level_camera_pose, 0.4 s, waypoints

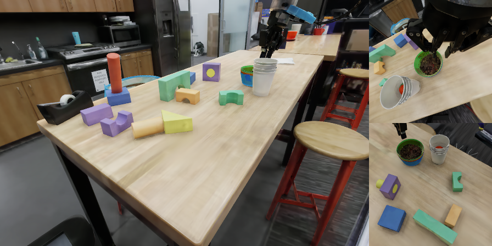R 335 157 823, -23 97 -13, 82 26 51, 35. Camera 262, -2 49 87, 100 4 0
R584539456477597487582526551035

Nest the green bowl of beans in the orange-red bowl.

R584520456479597486582525551088
